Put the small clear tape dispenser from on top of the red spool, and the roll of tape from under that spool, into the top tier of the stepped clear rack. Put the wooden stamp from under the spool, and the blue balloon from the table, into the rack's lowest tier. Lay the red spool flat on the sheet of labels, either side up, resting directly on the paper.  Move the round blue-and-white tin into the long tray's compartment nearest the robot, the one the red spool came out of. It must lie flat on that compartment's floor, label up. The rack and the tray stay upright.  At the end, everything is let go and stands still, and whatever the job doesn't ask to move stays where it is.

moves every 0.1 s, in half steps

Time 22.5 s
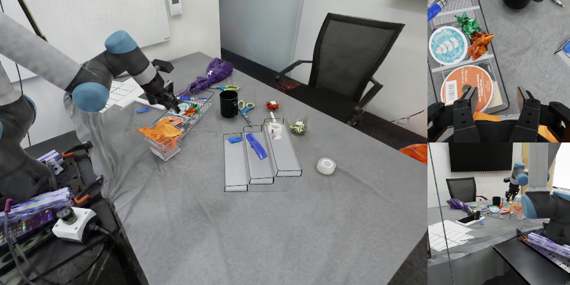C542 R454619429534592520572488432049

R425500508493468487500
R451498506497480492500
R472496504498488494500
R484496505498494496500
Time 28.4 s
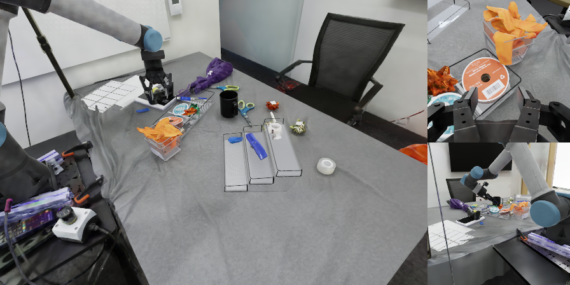C542 R438621456517563424405489470049

R500504506500516496500
R500504502500512498500
R502504502500508498500
R502504500
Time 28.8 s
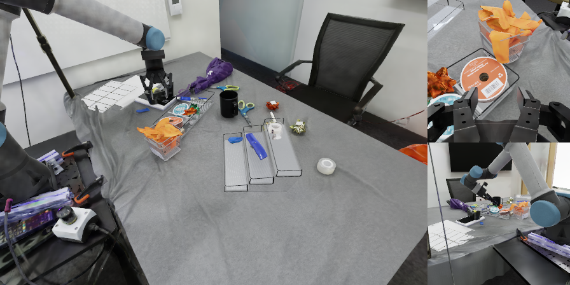C542 R438621457514563423404491475049

R502504498
R502504498
R502504498
R502504498
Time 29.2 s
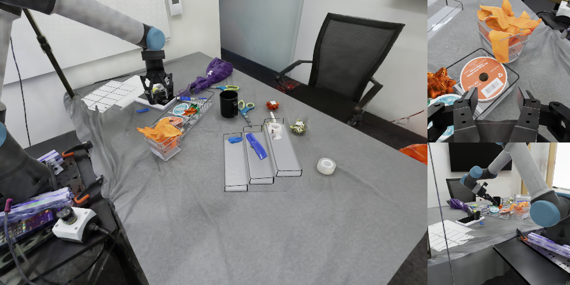C542 R438621457513563423403491476049

hold
hold
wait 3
R503504492
R503510482
